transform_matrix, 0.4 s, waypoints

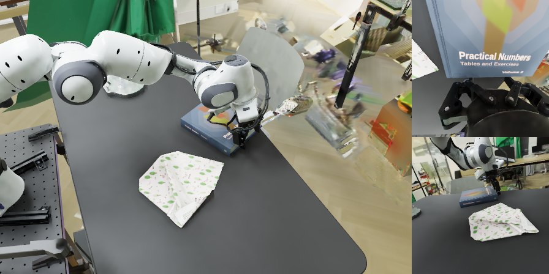R 829 -47 20, 19 -10 -98, 85 51 11, 88. Camera 384 -771 909, 24 65 -72, 94 -35 0
matrix: -0.487 0.852 0.190 0.829 0.855 0.510 -0.097 -0.047 -0.179 0.115 -0.977 0.020; gripper: 0.088

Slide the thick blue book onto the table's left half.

matrix: -0.511 0.839 0.186 0.834 0.841 0.533 -0.096 -0.054 -0.179 0.107 -0.978 0.016
